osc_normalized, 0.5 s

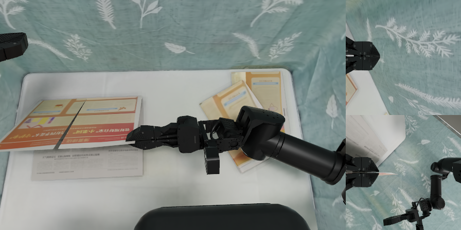R 265 131 176, -3 100 -5, 72 5 70, 1. L 464 346 330, 73 -35 -58, -43 -90 0, 0. Camera 156 29 761, 28 -1 -96, -5 -100 0

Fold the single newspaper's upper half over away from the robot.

[0.178, 0.181, 0.252, 0.017, 0.364, 0.020, 1.00, -0.006, -0.010, -0.009, -0.006, 0.005, -0.007, 1.00]
